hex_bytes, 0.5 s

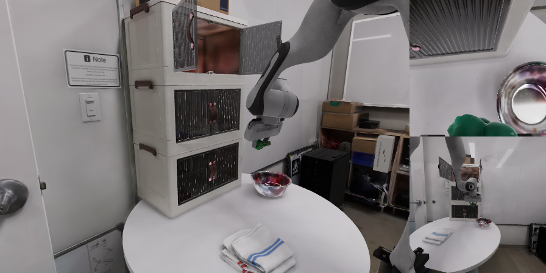R 237 251 934, -17 96 21, 79 0 61, 45. Camera 532, 0 23 97, 100 1 0

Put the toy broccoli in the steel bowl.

7C7A2BA477E373F8607EA
